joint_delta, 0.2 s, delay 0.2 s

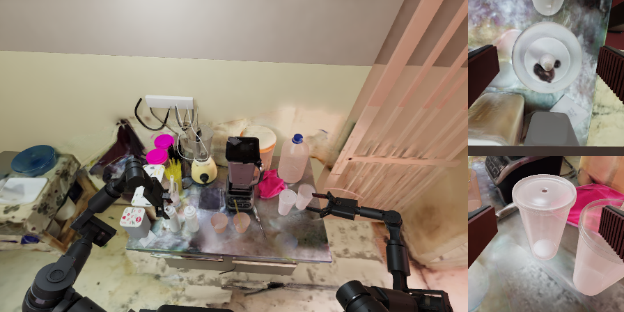R joints -108 48 131 -78 122 79 -78, 580 -438 202, 43 79 -43, 88 -47 2, 83. L joints 30 65 -70 -91 -65 113 22, 477 275 203, 2 -19 -98, -100 -9 0, 80. Camera -73 -65 1228, 68 3 -74, 6 -100 2

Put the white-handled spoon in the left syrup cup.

R500500500500500500500502 L449471448459501535320495
